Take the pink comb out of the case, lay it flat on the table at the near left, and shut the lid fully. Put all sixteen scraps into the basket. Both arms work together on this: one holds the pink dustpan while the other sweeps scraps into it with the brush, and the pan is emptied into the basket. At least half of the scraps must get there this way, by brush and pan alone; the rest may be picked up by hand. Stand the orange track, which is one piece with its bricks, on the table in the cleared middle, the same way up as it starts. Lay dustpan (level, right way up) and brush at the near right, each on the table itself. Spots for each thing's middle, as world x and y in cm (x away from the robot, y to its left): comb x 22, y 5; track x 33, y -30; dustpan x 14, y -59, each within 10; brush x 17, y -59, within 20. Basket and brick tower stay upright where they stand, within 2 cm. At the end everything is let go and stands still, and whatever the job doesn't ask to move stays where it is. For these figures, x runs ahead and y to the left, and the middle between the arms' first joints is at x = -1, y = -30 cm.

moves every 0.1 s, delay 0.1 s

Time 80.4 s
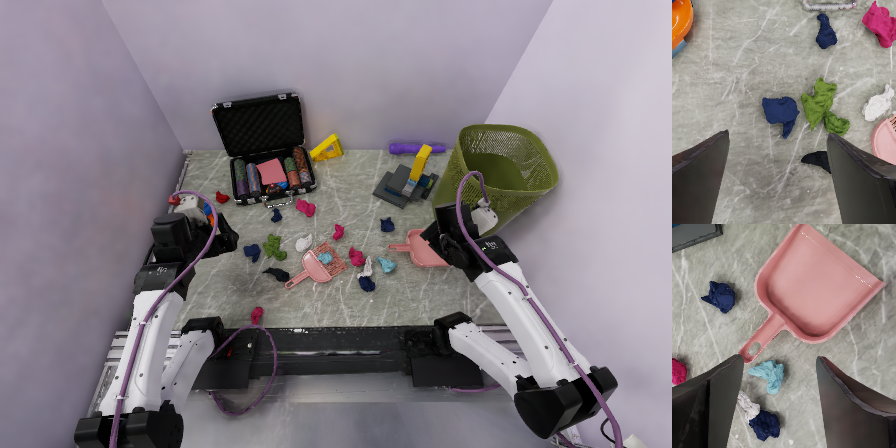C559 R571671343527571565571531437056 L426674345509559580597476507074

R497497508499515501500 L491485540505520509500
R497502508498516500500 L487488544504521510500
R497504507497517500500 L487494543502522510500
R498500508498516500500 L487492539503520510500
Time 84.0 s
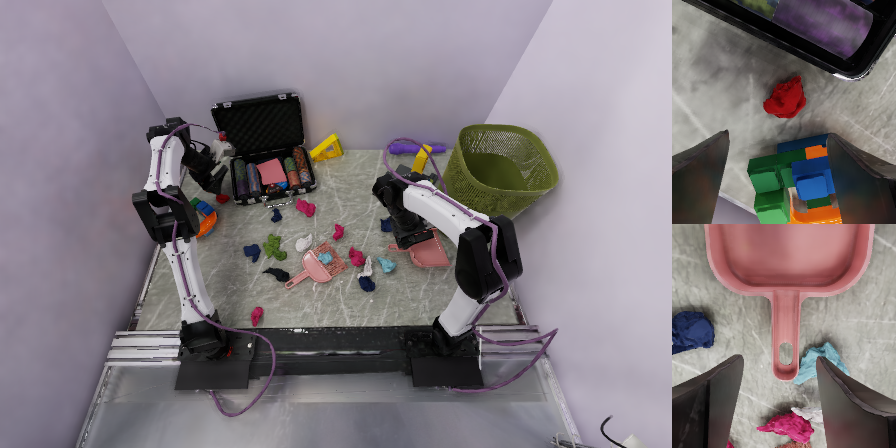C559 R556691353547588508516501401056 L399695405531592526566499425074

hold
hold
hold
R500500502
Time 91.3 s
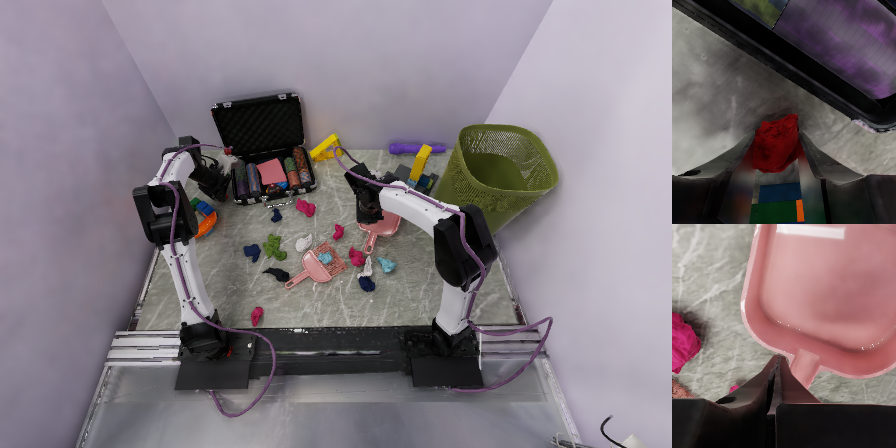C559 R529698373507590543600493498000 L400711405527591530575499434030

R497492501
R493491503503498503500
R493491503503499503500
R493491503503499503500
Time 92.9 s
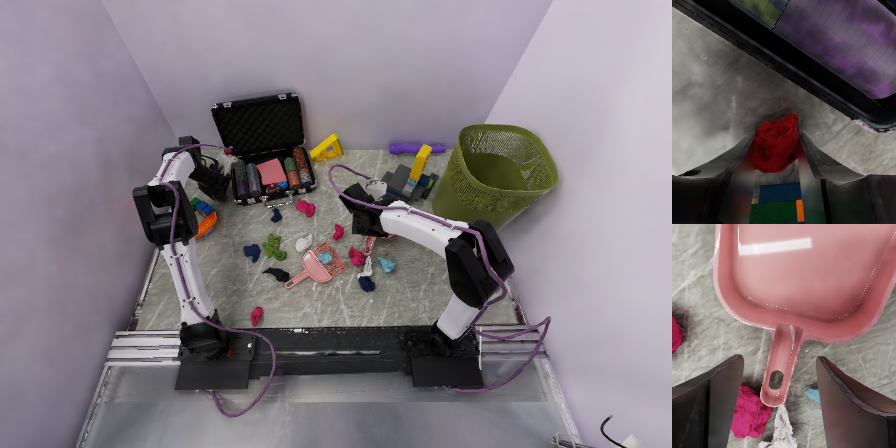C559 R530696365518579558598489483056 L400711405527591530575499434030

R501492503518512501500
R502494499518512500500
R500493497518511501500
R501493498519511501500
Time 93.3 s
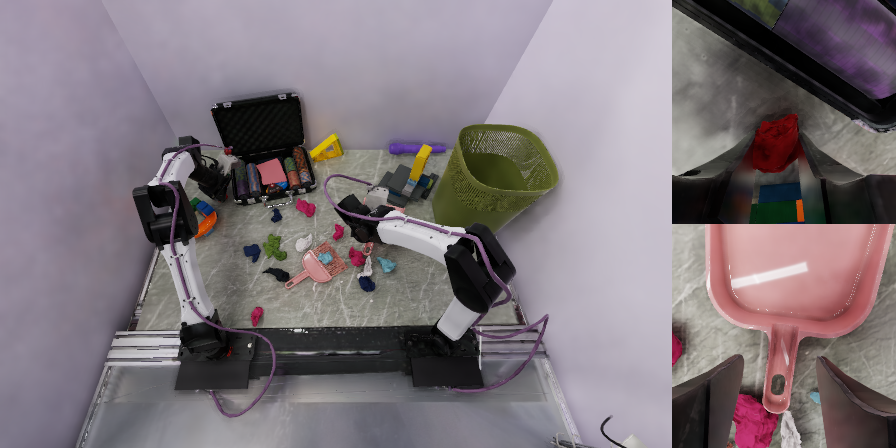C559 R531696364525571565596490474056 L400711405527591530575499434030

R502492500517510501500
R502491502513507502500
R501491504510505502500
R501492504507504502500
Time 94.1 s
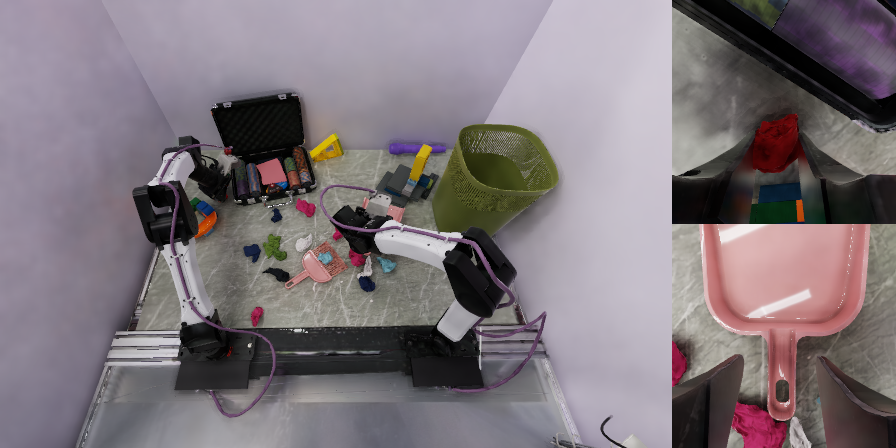C559 R531695363531561573593495464056 L401711405528591530575499434030

hold
hold
hold
hold
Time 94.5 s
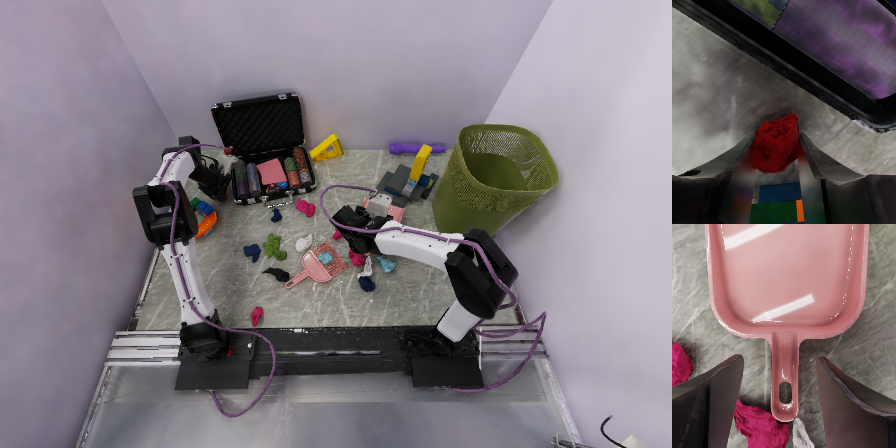C559 R531694363531559574593496464056 L401711405528591530575499434030

R502508499498500498500
R503516499498499496500
R504524499497499494500
R504529500497499494500
R503531501497499493500
R503528501497499494500
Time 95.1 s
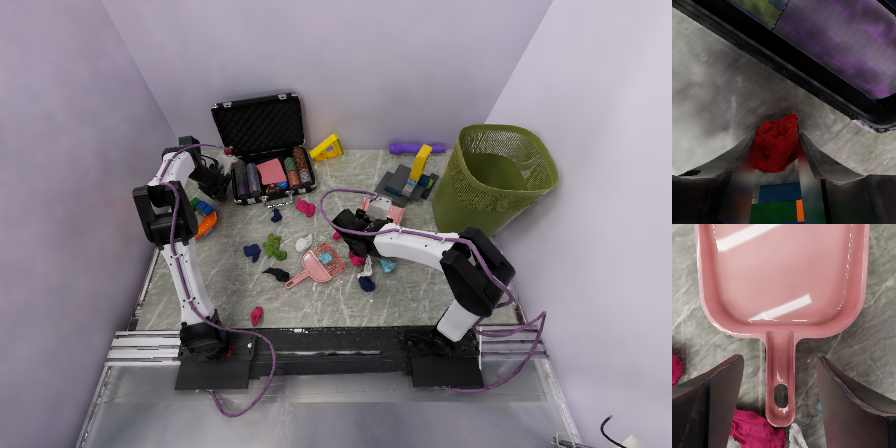C559 R532698363533559574593495463056 L401711405528591530575499434030

R502523502497499495500
R502519503498499496500
R502518503498499496500
R503519502497499495500
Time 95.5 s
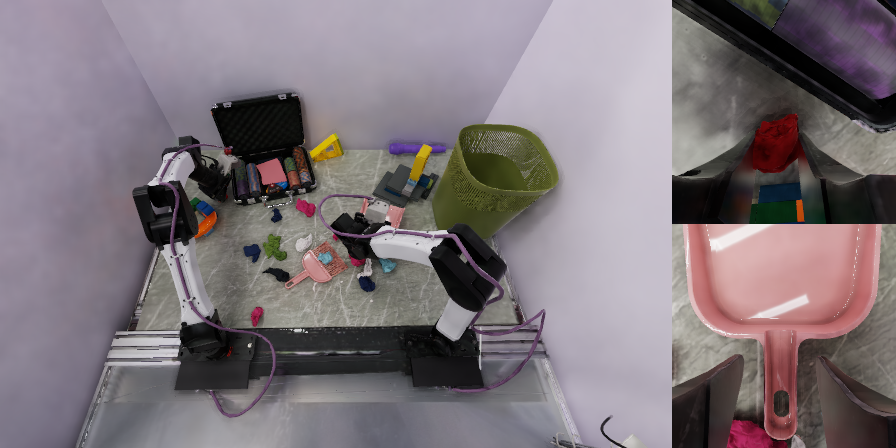C559 R532702363533559574593494463056 L401711405528591530575499434030

R504520501497499495500
R504520501497499495500
R504517500497499496500
R504514500497499496500
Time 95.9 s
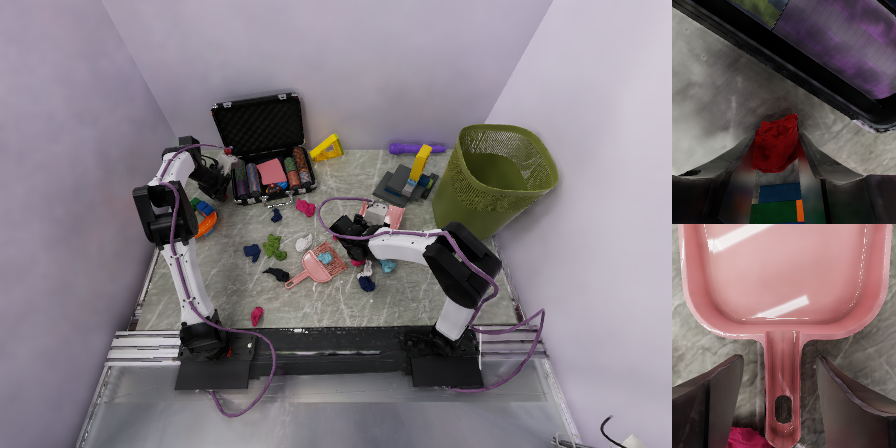C559 R532705364534559574593493463056 L401711405528591530575499434030

R504511500497499496500
R504511500497499496500
R504511499496499495500
R505511499496499495460
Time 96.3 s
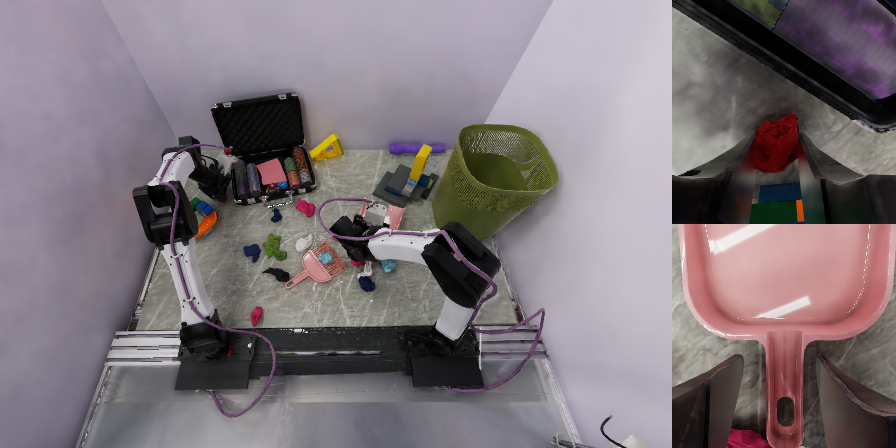C559 R532706364533558574593494463056 L401711405528591530575499434030

R504510499496499496460
R503505499498499497460
R501502499498499499474
R501503499498500499474
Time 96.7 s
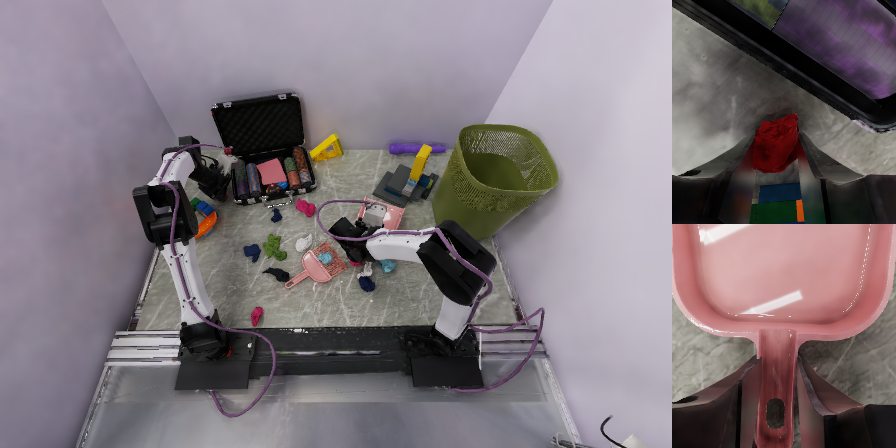C559 R532708364534559573593490464027 L401711405528591530575499434030

R501503499499500499474
R501503499
R501502499
R500502499
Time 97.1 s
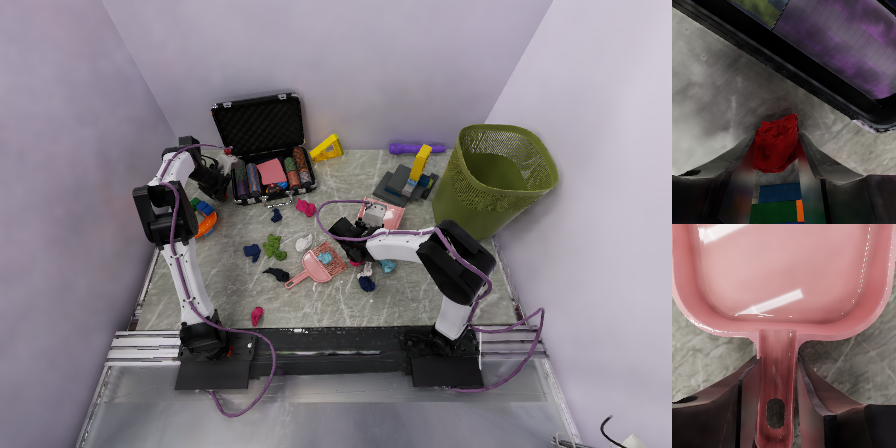C559 R532708364535558574593490464027 L401711405528591530575499434030

R500502499
R500502499
R500502499
R500502498
R500502498
R500502498
R500502498
R499495499498498501490
R499488501497497501490
R496475505495494501490
R493463509494490502490
R489460515493485504490
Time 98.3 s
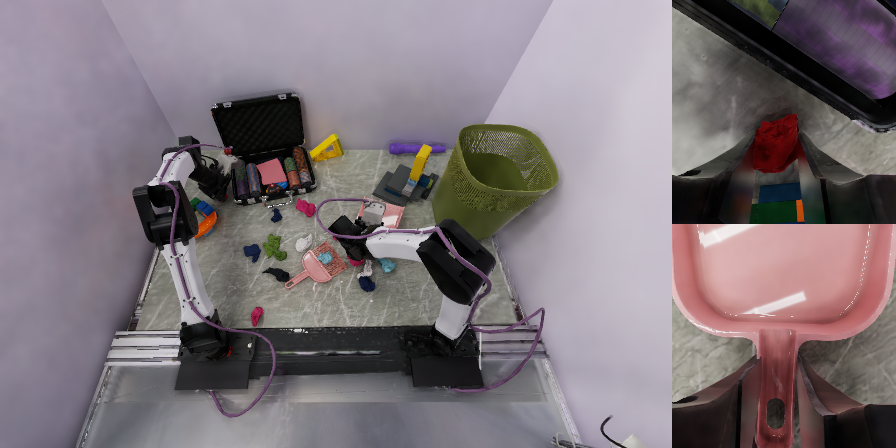C559 R533707364535561572593486467027 L401711405528591530575499434030

R483457522494480507490
R478460529494477509490
R474465532494475510490
R472469532494473510490
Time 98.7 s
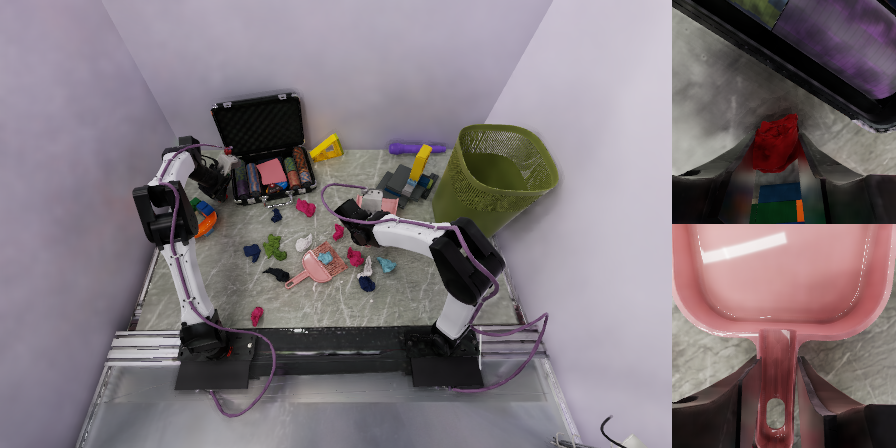C559 R531703369523571567597484484027 L401711405528591530575499434030

R471473531494472510490
R471480531493472509490
R471487530493472508490
R473493528493473508490
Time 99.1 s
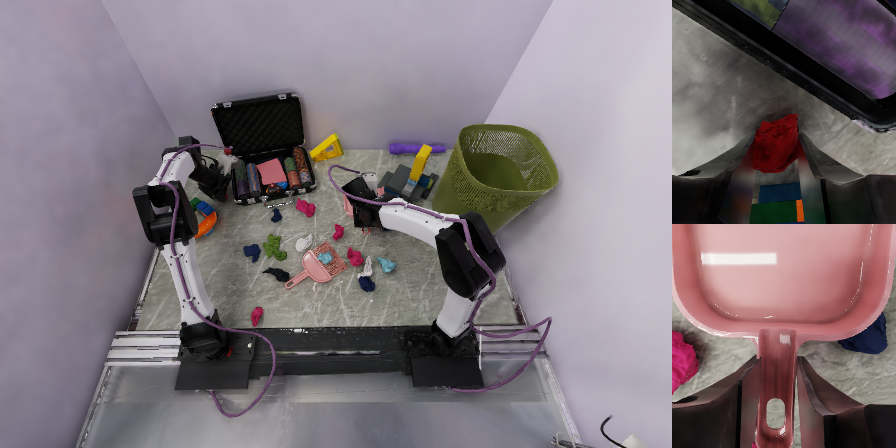C559 R526699377504579561599490507027 L401711405528591530575499434030

R474495525494474508490
R477497521497479508490
R480498517500485508490
R483497513503489507490
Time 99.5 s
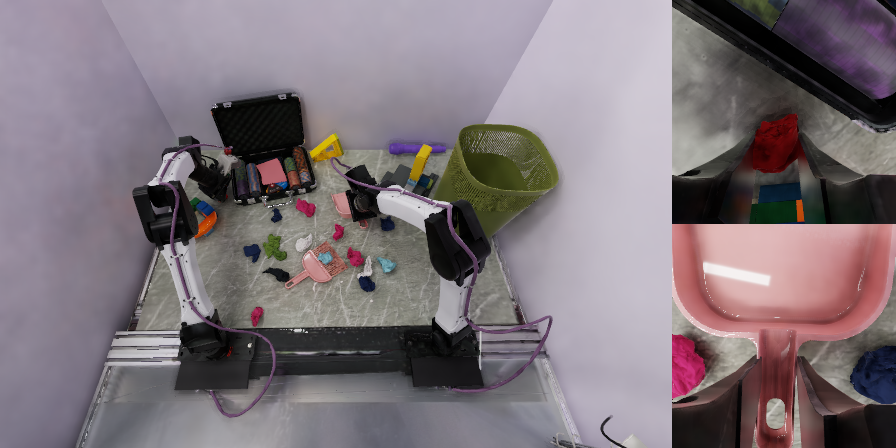C559 R522704382490586550596495528027 L401711405528591530575499434030

R484492513505493507490
R485492513506495507490
R485493513506496507490
R486495512506497507490
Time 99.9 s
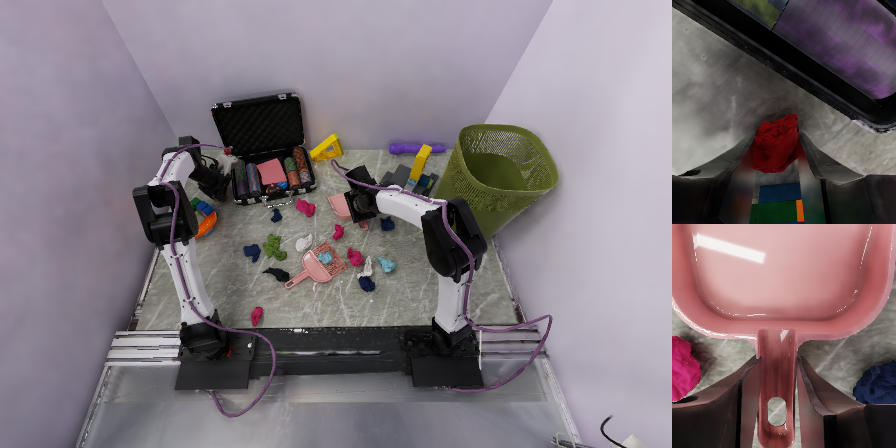C559 R522706383487587548594496533027 L401711405528591530575499434030

R487497511506498506490
R488499511506498506490
R489501510505498506490
R490500508505499505490
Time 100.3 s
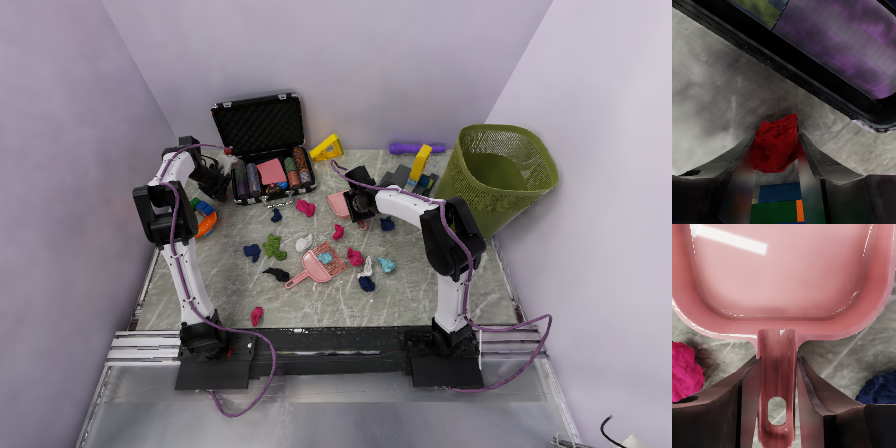C559 R521707384485586549594497535027 L401711405528591530575499434030

R491500506504499505490
R493500505504499505490
R493500505503499504490
R493500504503499504490
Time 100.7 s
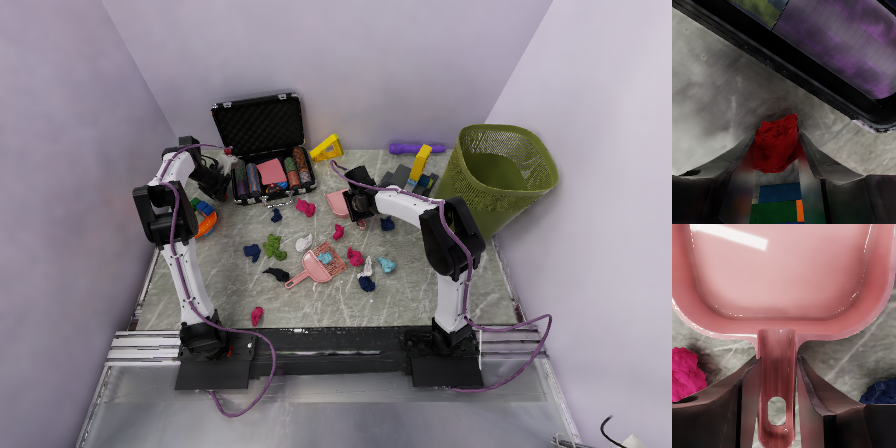C559 R520707385484585550594497535027 L401711405528591530575499434030

R493500504503499504490
R494500504503500504490
R495500502502500503490
R496499501
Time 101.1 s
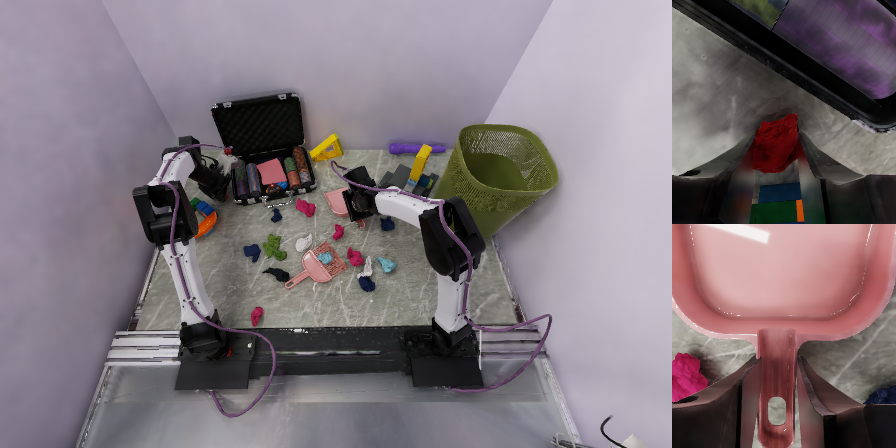C559 R519707386483584551593498535027 L401711405528591530575499434030

R497499500
R498499499
R498499499
R499499499
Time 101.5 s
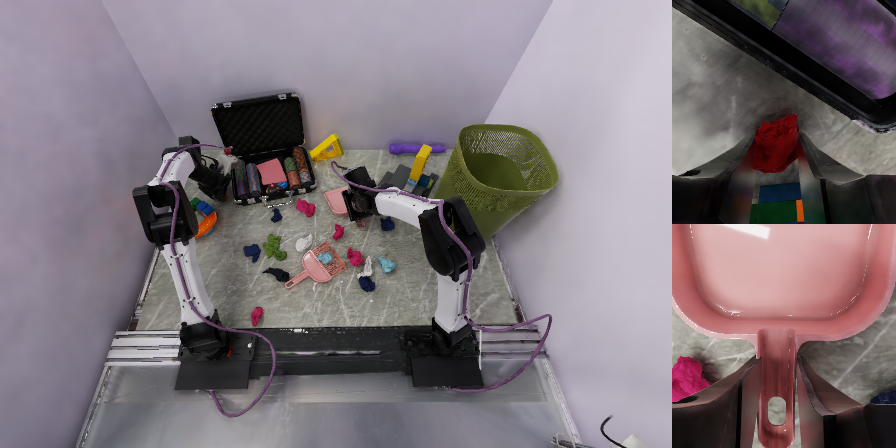C559 R519707386482583552593498536027 L401711405528591530575499434030

R499499498
R499499498
R499499498499500501530 L499493499
R499498498499500501530 L499486499
R499498498499500501528 L497472497
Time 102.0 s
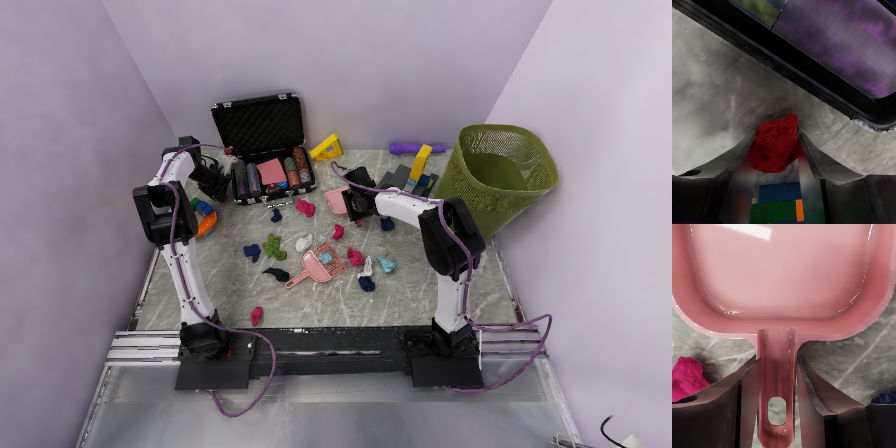C559 R519708386481584552593499536040 L401711404528591529575499434030

R500494502 L496459497
R501493504 L497464496
R501493504 L503460493502500499490
R501492504 L510457489503501497490
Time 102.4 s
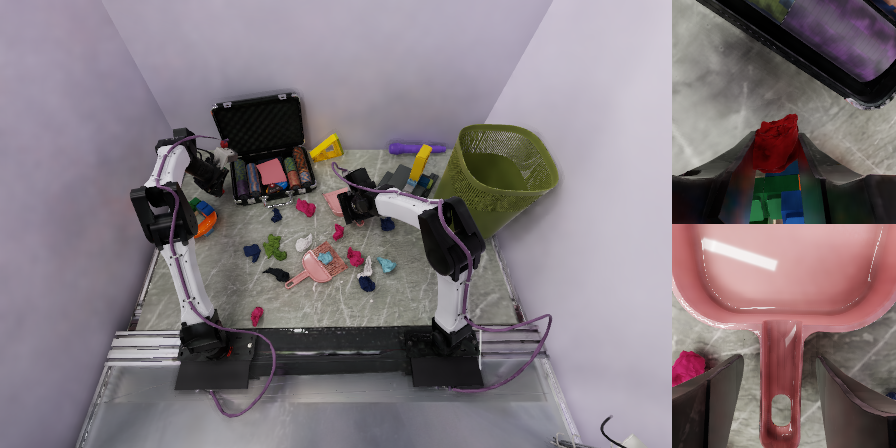C559 R518708384480584550593501536056 L400704405527591530575499434030

R501492504 L514447489505502496490
R500490505 L523441490508503494490
R500487505 L532442491511503492490
R499485506 L538447492512504490490
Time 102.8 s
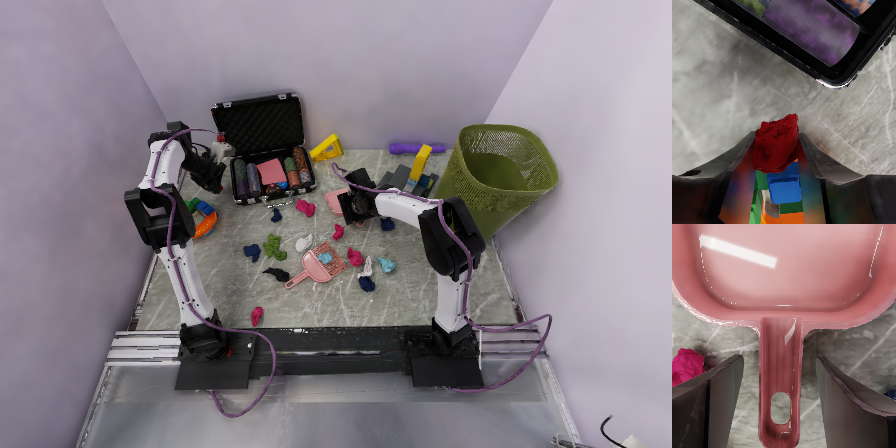C559 R519709384481585549593500536056 L402693402531590532574498433030

R498484506503500501500 L533464492509503491490
R498480507504500501500 L537468496509503491490
R498476507504500501500 L538471497509503490490
R498472507504500501500 L543468495510503489490
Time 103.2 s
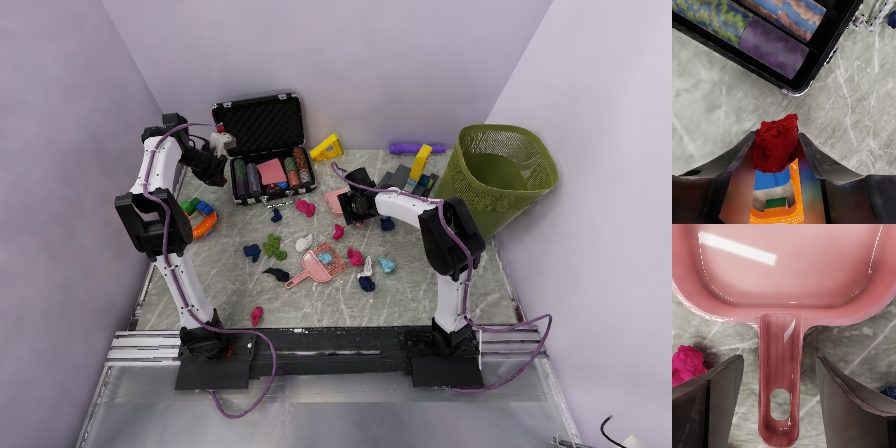C559 R519708383481586548593500536056 L411682399539584537571498430030

R498472508504500501500 L533469497510502491490
R498468507504500501500 L536468499511502491490
R499464506505500501500 L541470500511502491490
R499460506505500502500 L548474498510502490490
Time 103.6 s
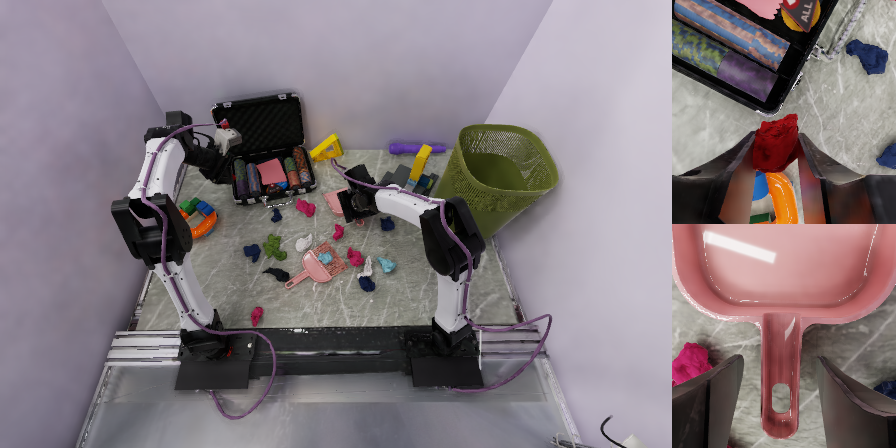C559 R519706384482586547593500536056 L420675398546578542569498428030

R499462506505500502500 L538478498508501492490
R499460501505501502508 L541479501508501493490
R500458496505502502508 L542483502507501494490
R501457490504502501507 L547488501506501494490
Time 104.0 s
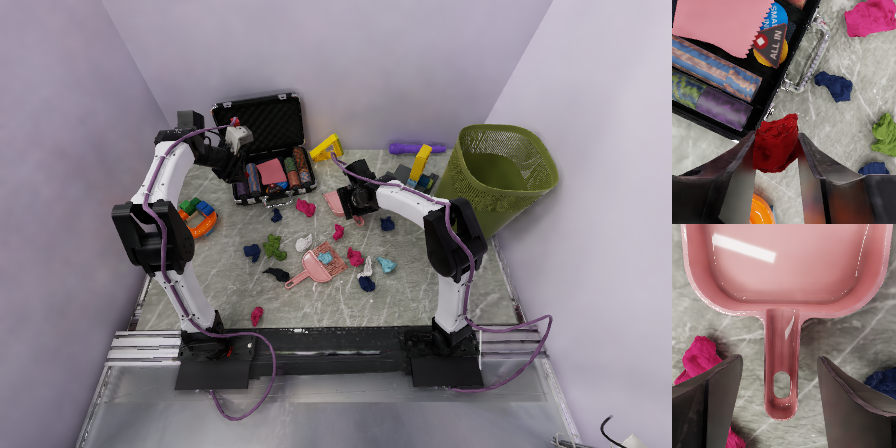C559 R519701384482586547593500536060 L432671397552573544567498426030

R501461493504502501500 L538489501506501495490
R502468488504503501500 L540491502506501496490
R501477482503504501500 L540493503505500498490
R503482474502505500500 L544497504505500498490
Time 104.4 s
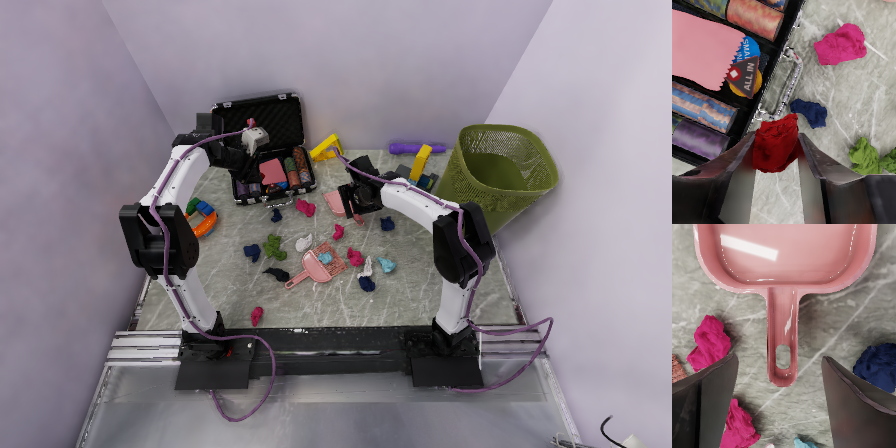C559 R520695381482586547594501534064 L444671396556570544564496423030

R504487476502504499500 L535496504504499499490
R506490475502504499500 L534501504503498500490
R507492475502505499500 L533505506503497502490
R508494471501506499500 L536510508502497503490
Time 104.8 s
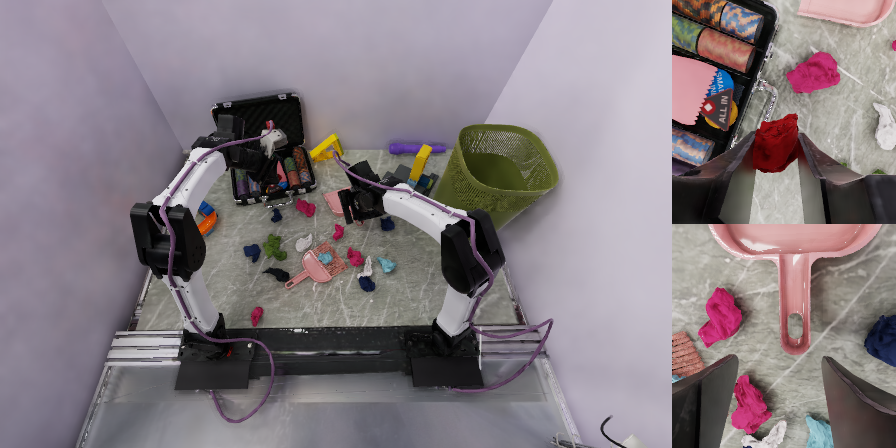C559 R520693373483587546595502532064 L457671396559569542561496421030

R505491479502505499500 L529511507502497502490
R505491479502505499500 L532517507500497502490
R507493477502505499500 L532520509500497503490
R509496470501505499500 L535524510499496504490
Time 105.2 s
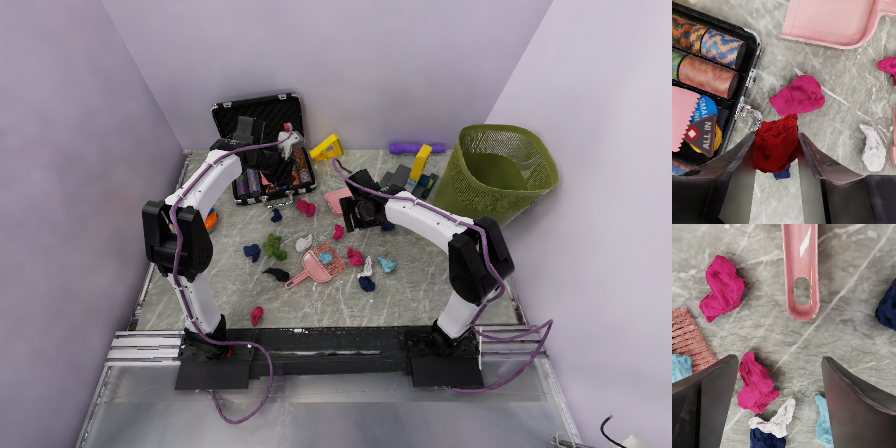C559 R521694366485588546596502528064 L468673396559569541559498419030

R507494476501504499500 L529519510500496503490
R506492477502505499500 L533514511501497503490
R507494477502505499500 L534508514503497502490
R510497471501506498500 L538507518504497502490
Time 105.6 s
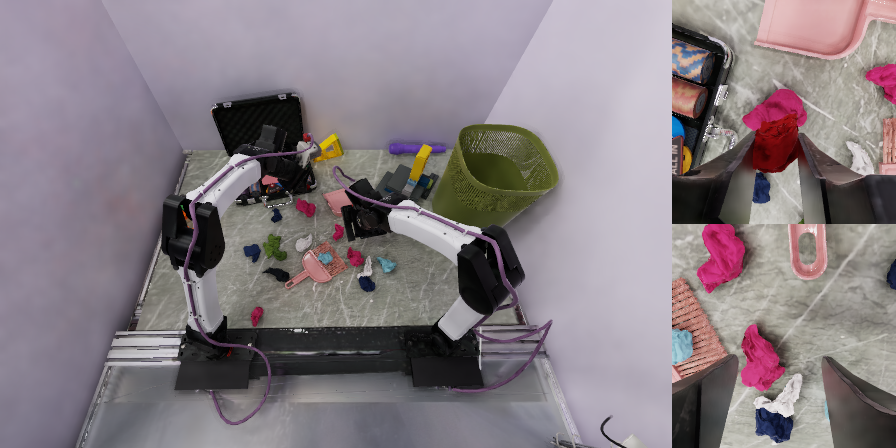C559 R521694358486588544597503525064 L478681395557574536558496418030

R509496477501505498500 L531507514503497502490
R508495478501505498500 L534510512502497502490
R509497476501506498500 L536510511502497502490
R510499470500506498500 L540511513503497502490
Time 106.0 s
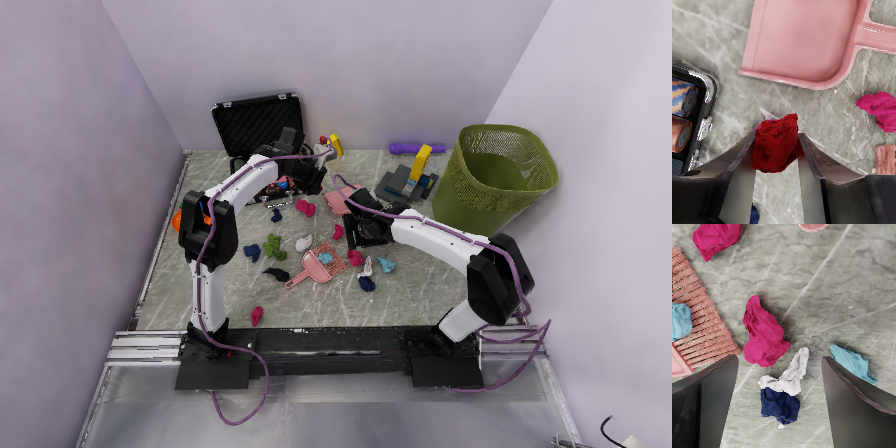C559 R522694351488589543598503522064 L489685397556575535556497417030

R510498476501505498500 L531510511502496502490
R509497477501505498500 L531513509501497502490
R510498476501506498500 L533514510501497502490
R511500470500506497500 L537516511501497502490
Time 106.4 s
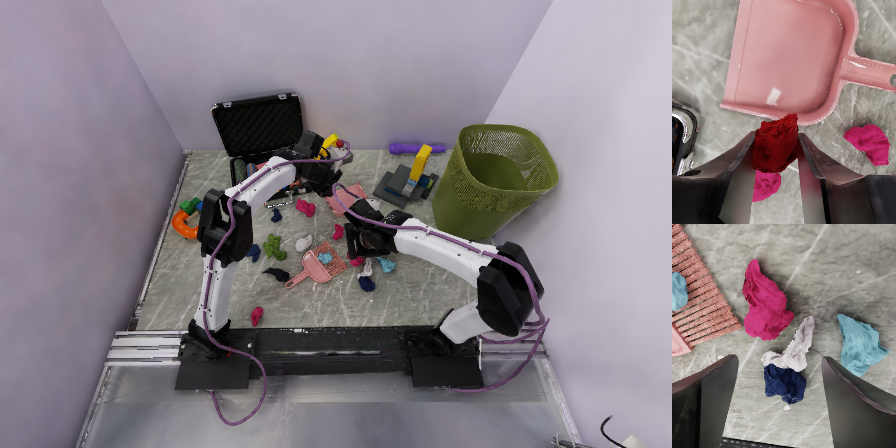C559 R523694343489590542598503519064 L500689398556576534555497416030

R512500467500506497500 L532527510501496503490
R512499470500506497500 L524533507500496503490
R512500476500506497500 L515530506501496502490
R512500482501506497500 L512523511503496500490
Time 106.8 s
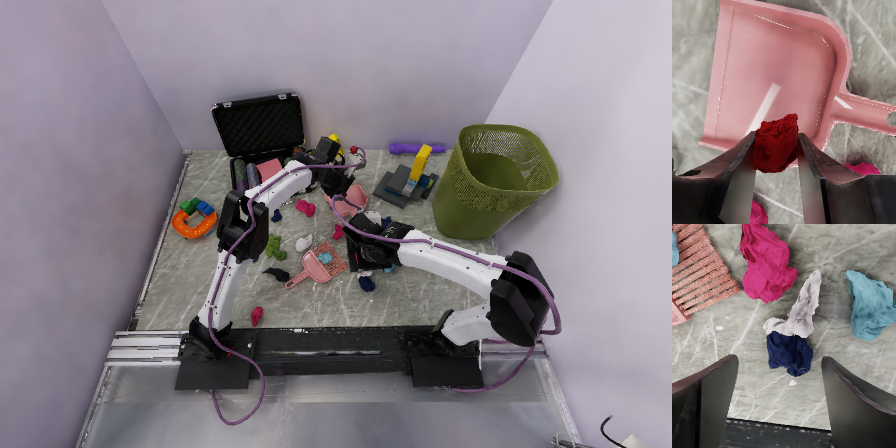C559 R524695334491591540599503516064 L509698399554578531554497416030

R512500487501505497500 L508515516505495499490
R511500489502504497500 L508514515505496499490
R510499491502503497500 L508515513504496499490
R509499492502502497500 L507514511504496499490
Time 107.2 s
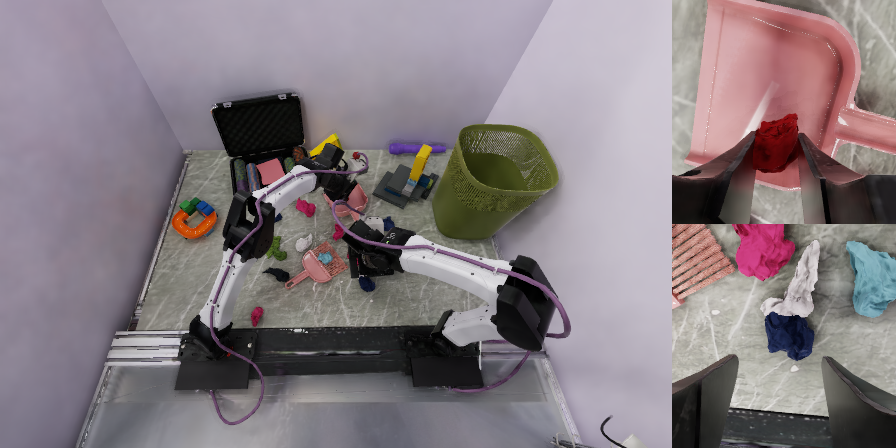C559 R525695329492592539599503512064 L510704400553579532554497416030

R510499494502502497500 L507510510504496499490
R510499493502502497500 L506505509504497499490
R510499492502502497500 L505504508504497500490
R510499490502502497500 L504505506503497500490
